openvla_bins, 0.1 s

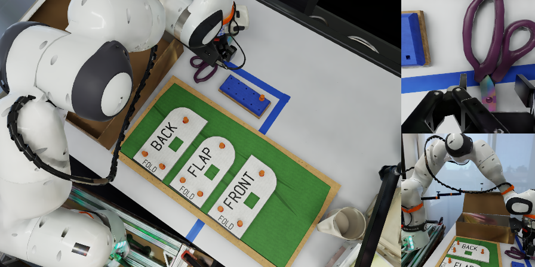R 47 -249 1136, 4 28 96, -74 -63 22, 62. Camera 1051, -5 -28 -96

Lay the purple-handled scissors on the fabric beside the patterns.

128 128 130 128 128 128 179
